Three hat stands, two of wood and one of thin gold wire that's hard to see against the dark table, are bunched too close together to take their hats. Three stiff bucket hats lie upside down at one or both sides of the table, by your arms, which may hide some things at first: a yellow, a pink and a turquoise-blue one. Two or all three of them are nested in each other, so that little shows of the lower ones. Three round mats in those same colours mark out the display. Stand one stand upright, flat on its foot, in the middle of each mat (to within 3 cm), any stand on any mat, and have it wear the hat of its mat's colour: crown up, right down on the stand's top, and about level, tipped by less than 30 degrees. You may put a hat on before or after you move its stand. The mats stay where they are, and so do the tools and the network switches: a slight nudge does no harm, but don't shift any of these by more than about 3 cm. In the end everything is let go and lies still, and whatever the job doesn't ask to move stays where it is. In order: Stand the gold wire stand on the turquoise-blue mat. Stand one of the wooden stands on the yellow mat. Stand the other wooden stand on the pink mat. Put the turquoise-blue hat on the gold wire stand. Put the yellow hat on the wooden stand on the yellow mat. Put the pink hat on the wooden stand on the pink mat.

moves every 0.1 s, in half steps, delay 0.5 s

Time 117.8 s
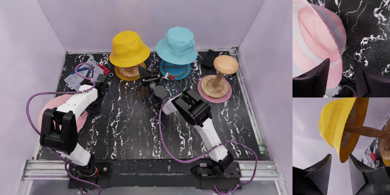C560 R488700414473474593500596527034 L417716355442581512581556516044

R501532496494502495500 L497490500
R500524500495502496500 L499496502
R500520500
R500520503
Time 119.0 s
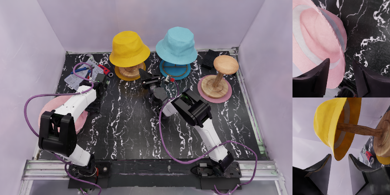C560 R489704413474478594502597523034 L417715355443581515582555518044

hold
hold
hold
hold
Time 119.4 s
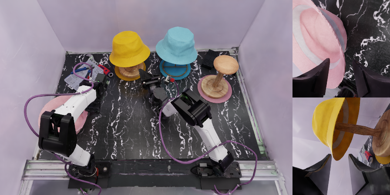C560 R489705413474479594502597522034 L417715355443581515582555518044

L500500503503500500460
L500498503503500500460
L499500502500500500467
hold
hold
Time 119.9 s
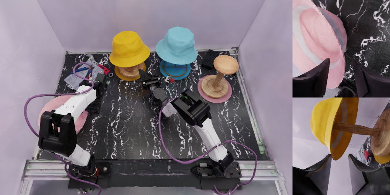C560 R489706413473480594503598522034 L417715355443581515582555518044

L504502501
L504480501
L503458500
L503432500
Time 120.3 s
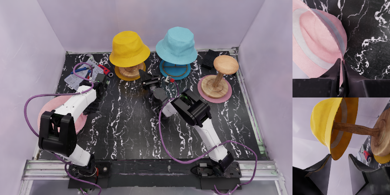C560 R489706413473480594503598522034 L416714356442580516581556517001

L498416493
L495436484
L492460477495498504500
L492484474495498504500
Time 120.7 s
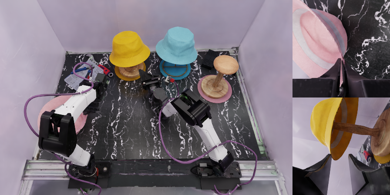C560 R489706413473480594503598522034 L417713356443580516582555517001

L492490477
L493490482
L493490485
L495490486
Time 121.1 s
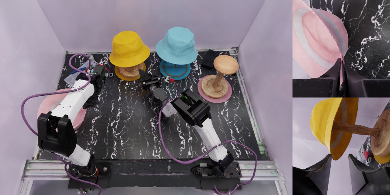C560 R489706413473480594503598522034 L418704359444581518583553519001

L495494489
L495500494
L497502498
L496502499
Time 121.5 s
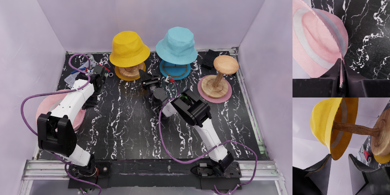C560 R489706413473480594503598522034 L418703357444581517583553518001

L496502499
L496502499
L496502499
L497502498
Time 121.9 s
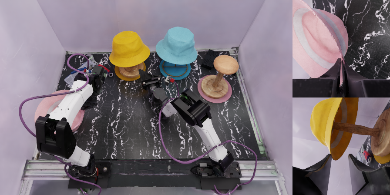C560 R489706413473480594503598522034 L417702356444581517583553519001

L498502499
hold
hold
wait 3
R518488493496500492500 L521482505506502492500
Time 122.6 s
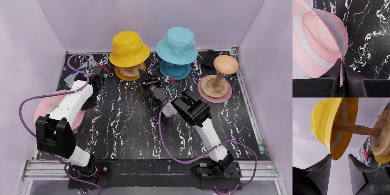C560 R489706413473480594503598522034 L417702356443581516582554519001

R534476488493500482500 L541462512512504484500
R555460478489502475500 L561442518519504474500
R562428476491500471500 L581426524526506464500
R559426481494500474500 L578432522524504463500
R560444479492500467500 L581440514522504459500
R560470475487498461500 L582448513521504458500
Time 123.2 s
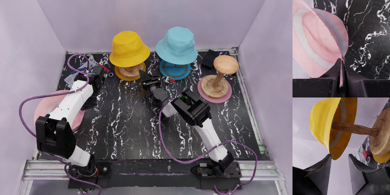C560 R490708412473482595505598520034 L417702356443581516582554519001

R561488470482498457500 L585450515521506458500
R569482466482498457500 L592448520523506455500
R570476465483498458500 L595444522524506453500
R569484463483496458500 L592446523524504453500
